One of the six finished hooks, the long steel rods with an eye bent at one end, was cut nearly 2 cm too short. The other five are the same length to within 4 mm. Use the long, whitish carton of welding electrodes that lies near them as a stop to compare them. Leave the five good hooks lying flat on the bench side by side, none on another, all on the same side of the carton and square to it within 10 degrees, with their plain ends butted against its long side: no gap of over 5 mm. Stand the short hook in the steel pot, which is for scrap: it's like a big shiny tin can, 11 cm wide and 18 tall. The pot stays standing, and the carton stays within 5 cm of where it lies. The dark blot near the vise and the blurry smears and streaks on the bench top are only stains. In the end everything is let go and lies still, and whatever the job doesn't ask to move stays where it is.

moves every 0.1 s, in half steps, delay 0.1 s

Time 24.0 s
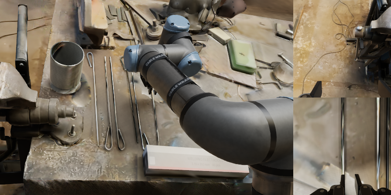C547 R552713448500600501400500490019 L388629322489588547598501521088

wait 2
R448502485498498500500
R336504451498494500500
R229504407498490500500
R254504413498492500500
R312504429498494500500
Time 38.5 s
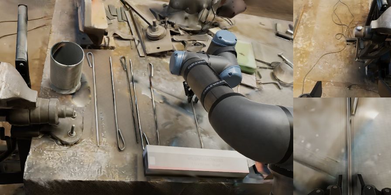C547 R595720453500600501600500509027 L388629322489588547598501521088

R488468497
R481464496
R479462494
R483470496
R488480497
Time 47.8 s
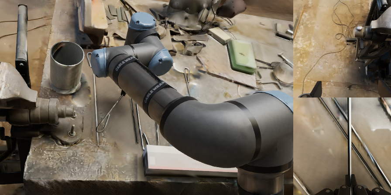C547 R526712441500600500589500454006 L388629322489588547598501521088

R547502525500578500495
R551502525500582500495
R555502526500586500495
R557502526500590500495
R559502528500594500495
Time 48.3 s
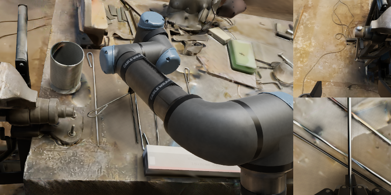C547 R533712444500600500563500423006 L388629322489588547598501521088

R561502528500598500495
R563502528500600500495
R565502527500602500495
R567502527500604500495
R569502527500604500495
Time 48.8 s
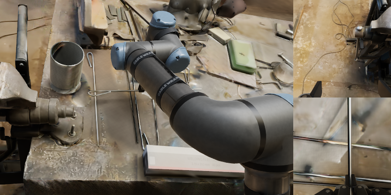C547 R543712448500600500518500402006 L388629322489588547598501521088

R569502525500604500495
R569504525500604500495
R569504523500602500495
R567504523500602500495
R567502521500600500495
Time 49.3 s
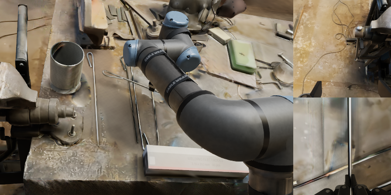C547 R553712452500600500464500407006 L388629322489588547598501521088

R565502521500596500495
R562502520500594500495
R560502518500590500495
R558504516500586500495
R556504514500580500495
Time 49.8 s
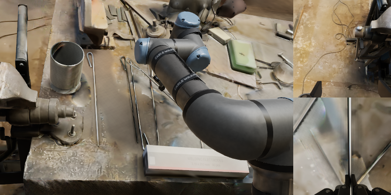C547 R563713455500600500424500435006 L388629322489588547598501521088

R552504513500576500495
R550502513500570500495
R543502512500562500495
R539502510500556500495
R533502509500548500495
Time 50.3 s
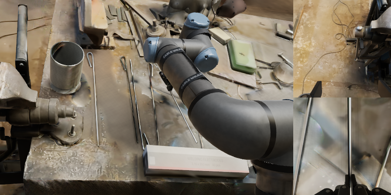C547 R570713457500600500405500469006 L388629322489588547598501521088

R529502507500540500495
R523502506500532500495
R517502504500524500495
R510502503500514500495
R504502502500508500495
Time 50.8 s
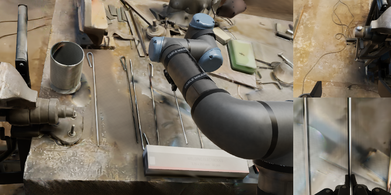C547 R574713458500600500401500488006 L388629322489588547598501521088

R502500502
hold
hold
R505510493
R511518487502500500495
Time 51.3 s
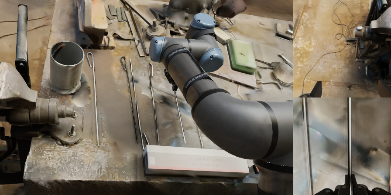C547 R575713458500600500400500491006 L388629322489588547598501521088

R512522483
R512526477
R509526475
R505528475
R504528476
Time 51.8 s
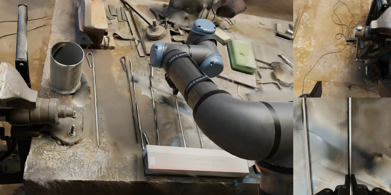C547 R576717455500600500400500491006 L388629322489588547598501521088

R504522477
R502518480
R502512482
R500508484
R501504488
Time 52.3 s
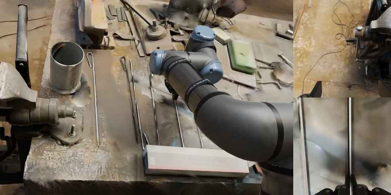C547 R577720452500600500400500491006 L388629322489588547598501521088

R499502492
R499500494
R500498496
R498498498502500500521
R500498498500500500521
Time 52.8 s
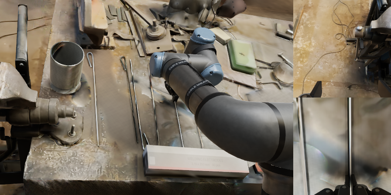C547 R577721451500600501400500491006 L388629322489588547598501521088

R500500498500500500521
R500500500500500500521
R500500500500500500516
hold
hold
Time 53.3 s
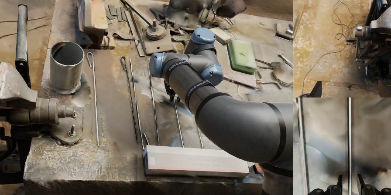C547 R577721451500600501400500491026 L388629322489588547598501521088

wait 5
R500488500
R500476500
R500476500
R494468499
R488464497
R481460496
R479460496
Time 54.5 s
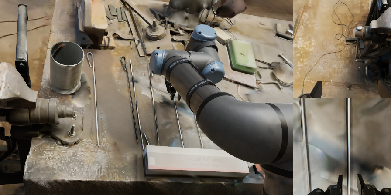C547 R576717450500600501400500491026 L388629322489588547598501521088

R483468496
R488478497
R494488499
R496492500
R498496500
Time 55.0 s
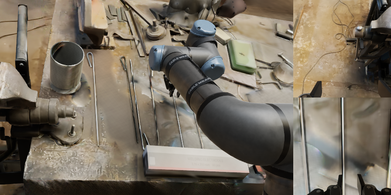C547 R574713450500600501400500491026 L388629322489588547598501521088

hold
hold
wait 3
R457502496
R350502485500496500500
R212502457498492500500
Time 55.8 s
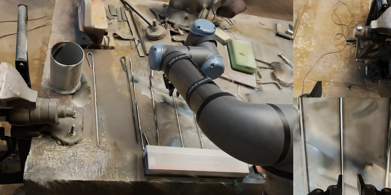C547 R572713450500600501400500491026 L388629322489588547598501521088

R234504457498494500500
R289502461
R237504431498494500500
R301502442
R244504412498492500500
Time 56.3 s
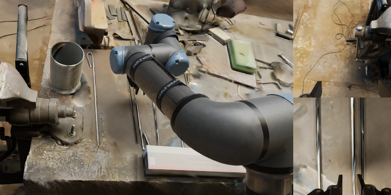C547 R537713444500600501401500488026 L388629322489588547598501521088

R304502428498494500500
R317502426
R376502446
R422502464
R456502478
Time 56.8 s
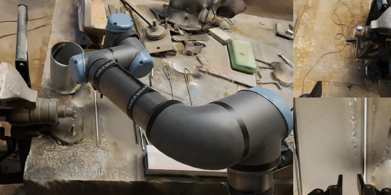C547 R508713434500600500401500485026 L388629322489588547598501521088

R479502488
R491502495
hold
R506502501
R508502503
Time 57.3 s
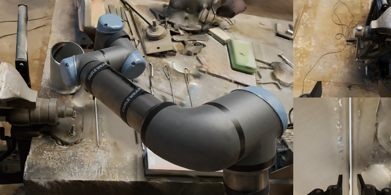C547 R502713432500600500401500485026 L388629322489588547598501521088

R508500503
R508500503
R506500503
hold
hold
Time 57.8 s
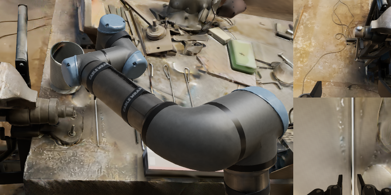C547 R504713432500600500401500485026 L388629322489588547598501521088

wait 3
R494510499
R488522497
R483532496
R485534495
R489536495
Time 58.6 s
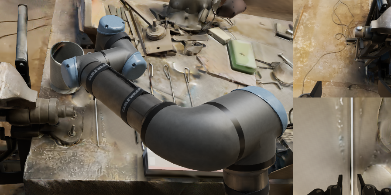C547 R503715432500600500401500485026 L388629322489588547598501521088

R494536497
R498532498
R500528498
R500522498
R500518498
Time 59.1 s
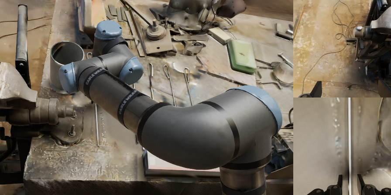C547 R502719432500600500401500485026 L388629322489588547598501521088

R500514498
R500510498
R500508498
R500506500
R500506500
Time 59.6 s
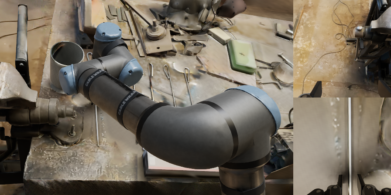C547 R502720432500600500401500485026 L388629322489588547598501521088

R500504500
R500502500500498500474
R500500500500498500474
R500498500500498500474
hold
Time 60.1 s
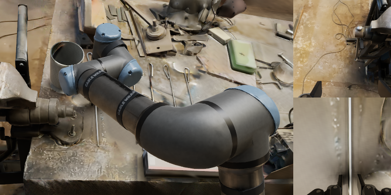C547 R502721432500600500401500485022 L388629322489588547598501521088

R500498500500500500483
R500498500500500500495
R500498500500500500495
R500498500500500500495
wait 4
R500488500
R500476500
R500474500
R504470496
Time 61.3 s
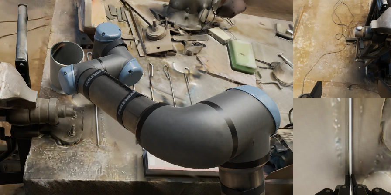C547 R502720432500600499401500484005 L388629322489588547598501521088

R509468489
R512464485
R518464480
R520464478
R520466480
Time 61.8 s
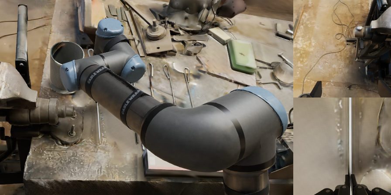C547 R503715430500600500401500484005 L388629322489588547598501521088

R514476484
R511484489
R507492493
R504498496
R504500498
